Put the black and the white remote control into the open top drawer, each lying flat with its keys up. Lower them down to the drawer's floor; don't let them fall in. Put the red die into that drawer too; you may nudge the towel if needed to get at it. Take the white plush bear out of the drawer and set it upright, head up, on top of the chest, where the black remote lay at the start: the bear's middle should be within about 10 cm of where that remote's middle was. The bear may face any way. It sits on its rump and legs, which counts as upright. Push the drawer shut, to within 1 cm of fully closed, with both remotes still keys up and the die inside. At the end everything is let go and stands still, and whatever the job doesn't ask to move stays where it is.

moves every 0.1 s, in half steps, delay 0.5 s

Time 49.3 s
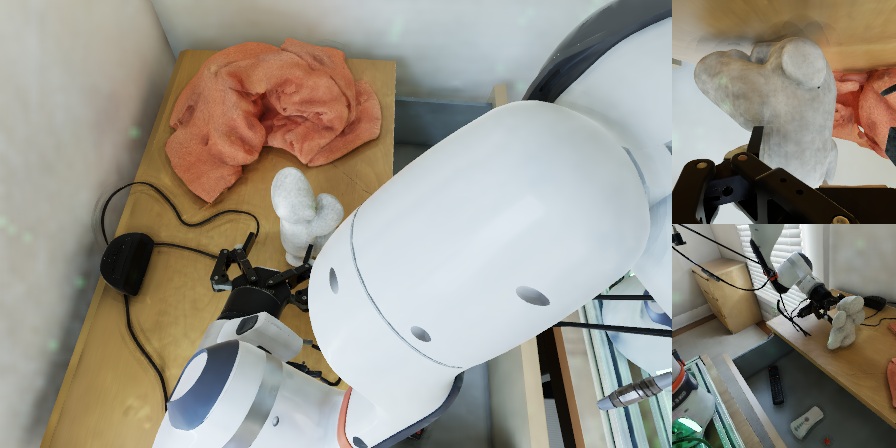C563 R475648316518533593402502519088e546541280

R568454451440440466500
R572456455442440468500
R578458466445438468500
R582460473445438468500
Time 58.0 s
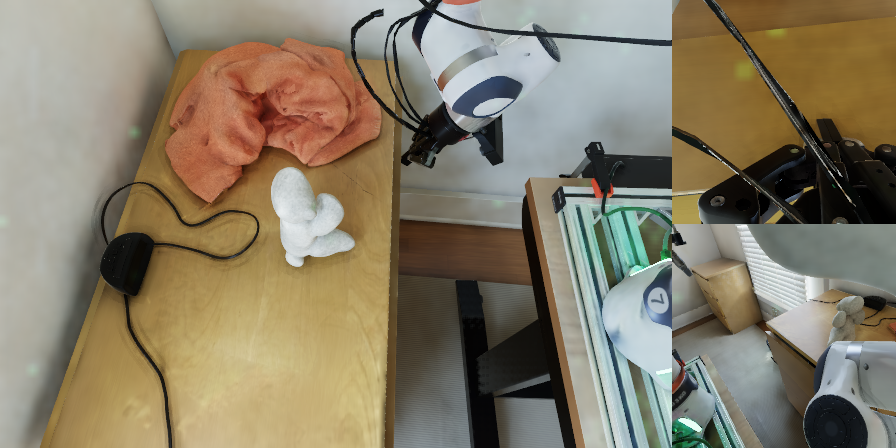C563 R530686383453588503482494402000e576527338

R462506508501500510500
R462504508501500510500
R462504508501500510500
R462504508501500510500
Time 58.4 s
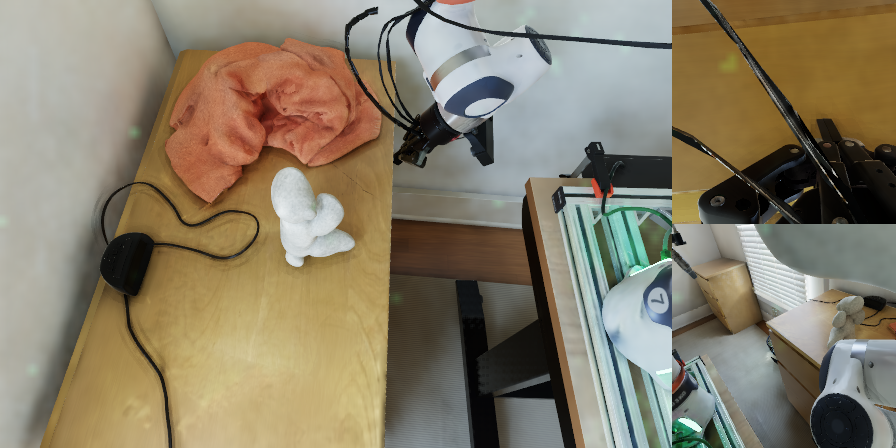C563 R527686383451587503482494402000e575528338

R462504508501500510500
R462504508499500511500
R484502506501500510500
R505498503501500510500
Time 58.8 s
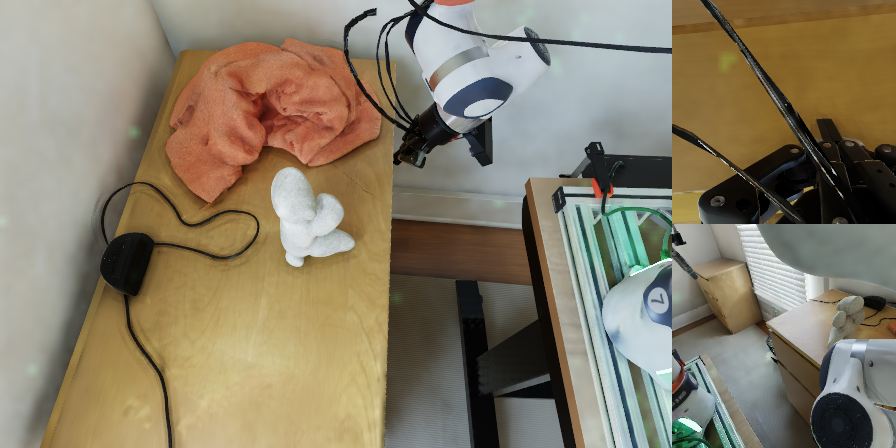C563 R527686383451587504482494402000e574528337

R540472501498500501523
R573446496498500491523
R576408491497498481540
R566376489497500471540
R545370486498502470540
R531378481500502472540
R523408475498502478540
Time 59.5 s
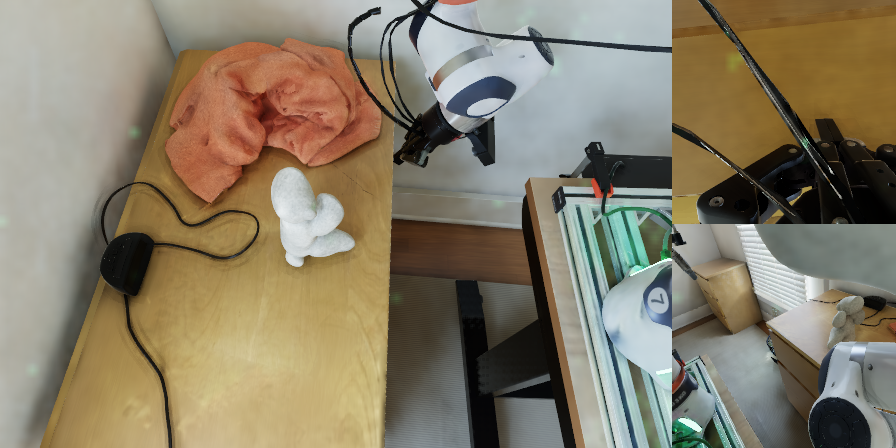C563 R531685384452588503482494402011e576525336

R525436474497502484540
R526466478497504490532
R524486485498504494523
R519496489497502497514
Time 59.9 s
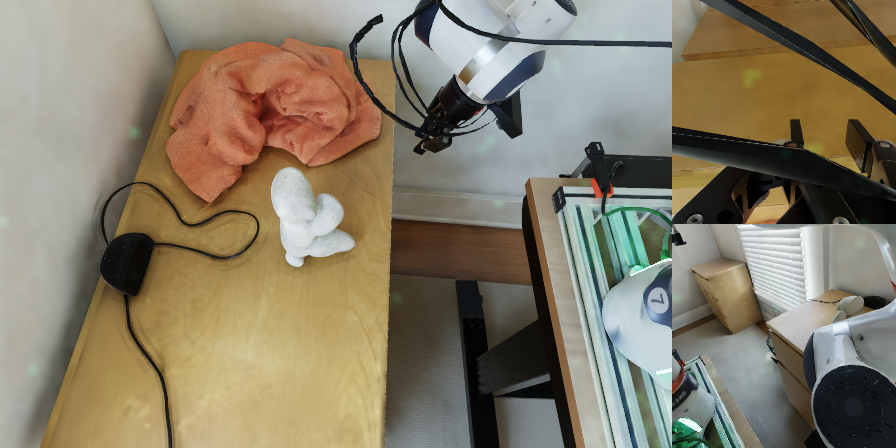C563 R538669385466594502483496402047e582516328

R515500493497502497505
R510500494
R508498494
R505498493
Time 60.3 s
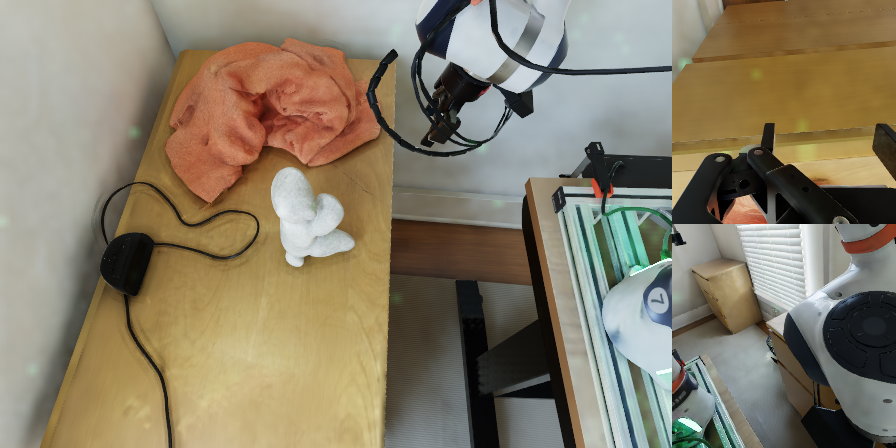C563 R540662383471596502482497402083e586510320

R503496495
R502496496
hold
hold
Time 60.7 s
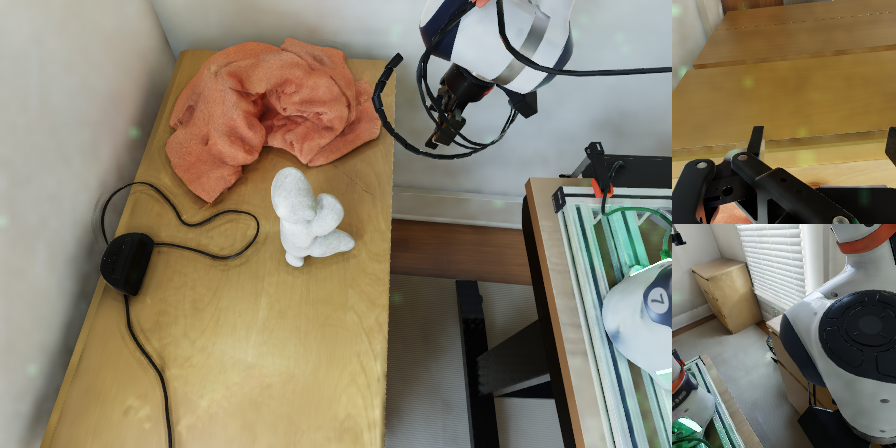C563 R541662383473596502481497402088e587510320

hold
hold
hold
hold
